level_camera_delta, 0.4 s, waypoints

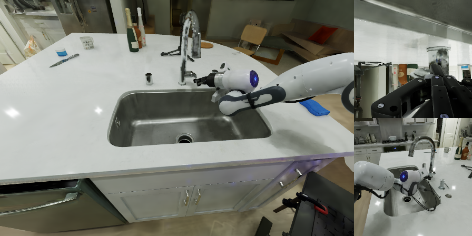R 125 418 772, -60 42 68, -75 -1 -66, 0. Camera 1277, 2 69 73, 100 -3 0

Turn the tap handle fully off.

R493473515505500504501
